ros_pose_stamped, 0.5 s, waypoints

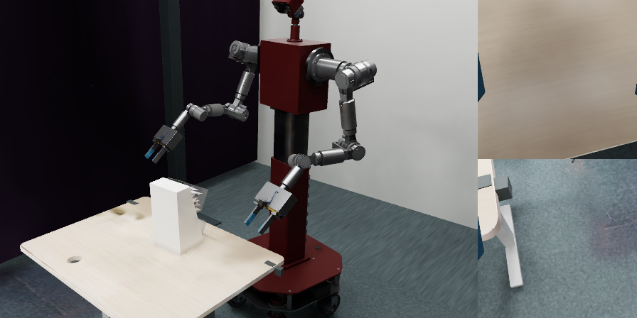R 512 -374 146, 73 0 -68, -2 -100 -2, 74. L 470 372 96, 75 -1 -66, -2 -100 -1, 74. Base. Camera 1435 1628 931, -54 -77 -34, -81 58 0
right_pose: {position: {x: 0.5120, y: -0.3735, z: 0.1463}, orientation: {x: -0.917, y: 0.015, z: -0.399, w: 0.007}}
right_gripper: {position: 0.0740}
left_pose: {position: {x: 0.4698, y: 0.3724, z: 0.0958}, orientation: {x: -0.912, y: 0.011, z: -0.410, w: 0.001}}
left_gripper: {position: 0.0740}
base: {forward: 0.0000, left: 0.0000, turn_left: 0.000}

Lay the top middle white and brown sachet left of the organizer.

right_pose: {position: {x: 0.5127, y: -0.3732, z: 0.1471}, orientation: {x: -0.917, y: 0.016, z: -0.399, w: 0.007}}
left_pose: {position: {x: 0.4696, y: 0.3723, z: 0.0956}, orientation: {x: -0.912, y: 0.010, z: -0.410, w: 0.001}}
base: {forward: 0.0241, left: -0.0057, turn_left: -0.023}
